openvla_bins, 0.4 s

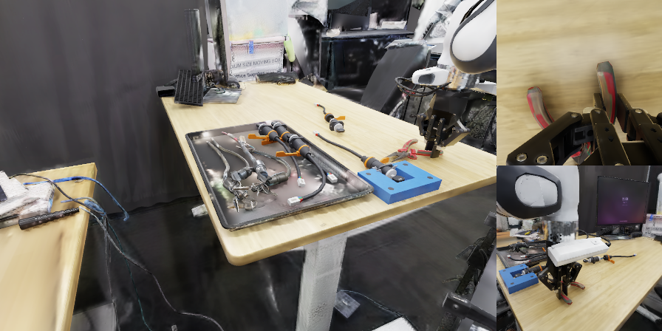R 479 -37 723, 2 88 48, 26 46 -85, 18. Camera 346, -3 -88 -48

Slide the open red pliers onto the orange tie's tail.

127 128 127 128 128 128 1
